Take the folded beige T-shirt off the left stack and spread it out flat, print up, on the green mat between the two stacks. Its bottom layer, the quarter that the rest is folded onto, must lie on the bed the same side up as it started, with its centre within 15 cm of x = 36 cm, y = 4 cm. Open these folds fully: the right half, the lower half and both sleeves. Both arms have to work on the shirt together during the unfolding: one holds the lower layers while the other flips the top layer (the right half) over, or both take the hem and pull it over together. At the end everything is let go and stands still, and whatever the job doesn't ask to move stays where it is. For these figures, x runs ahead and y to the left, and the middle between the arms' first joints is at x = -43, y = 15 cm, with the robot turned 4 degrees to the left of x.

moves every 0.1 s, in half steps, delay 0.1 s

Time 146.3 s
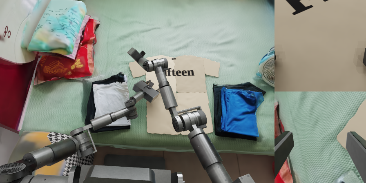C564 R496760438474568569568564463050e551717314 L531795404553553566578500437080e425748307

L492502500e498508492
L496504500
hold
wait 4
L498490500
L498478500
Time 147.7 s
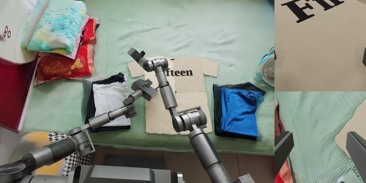C564 R496760438474568569568564463050e551717314 L529791404553555565578499438080e423748307

L496474494
L496470494e496508494
L496470496e498508494
L498468494
L496470494
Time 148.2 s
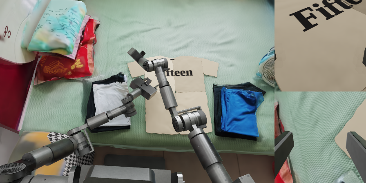C564 R496760438474568569568564463050e551717314 L527784404552555565578500438080e421749307

L496470494
L498482498
L496484494
L489478489
L489476487
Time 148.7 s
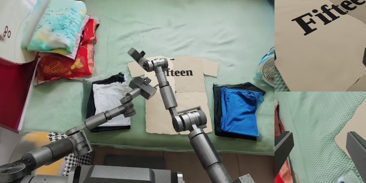C564 R496760438474568569568564463050e551717314 L525779402552555565578499438080e419750308

L489478487e493512488
L489478487e495512488
L491476484
L491474486
L491480488
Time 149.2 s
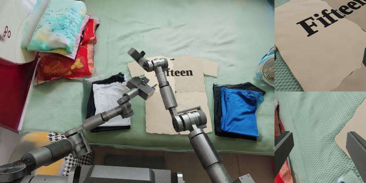C564 R496760438474568569568564463050e551717314 L522772398552554566578500438080e417751306

L496488494
L500496498
hold
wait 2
R508498502e504498502
R528492505498500498500e514504505
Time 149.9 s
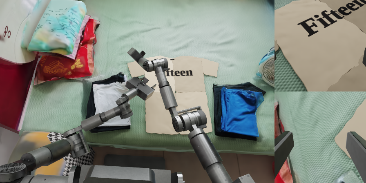C564 R496759438474568569568563463050e552718314 L521771397553554565578500438080e415752306

R559484509e526508509
R585474514498502498500e539516510
R607468511496504498500e553520511
R626464502496502496500e563524511
R640458491498498494500e573530508
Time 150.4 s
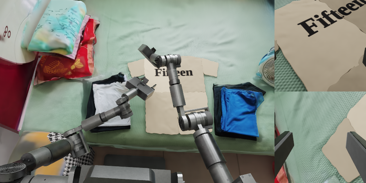C564 R515753439475571566569561461050e561721316 L521771397553554565578500437080e415752306

R645454477498496492500e582532506
R646456459497494488500e588532502
R643454441499488486500e594534495
R636460423499484482500e598534489
R631468405497482478500e599532483
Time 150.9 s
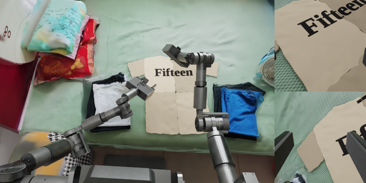C564 R550741426476575561579552467050e583730316 L521771397553554565578500437080e415752306

R619474392497480476500e597530477
R610484378497478472500e599528471
R600494373496476468500e594526467
R590504371494474468500e586520466
R582512374492476468500e578516466
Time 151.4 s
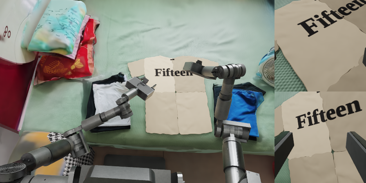C564 R577737394483583553595529486050e607737310 L521771397553554565578500437080e415752306

R570514382492480468500e568512467
R559516395491482472500e559508471
R550514415493484476500e547506476
R537512438495490482500e535504480
R522508465496494490500e519502489
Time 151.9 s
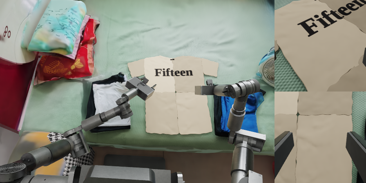C564 R592741366495590544600504503050e622739302 L521771397553554565578500437080e415752306

R509502488e508500496
hold
hold
hold
hold
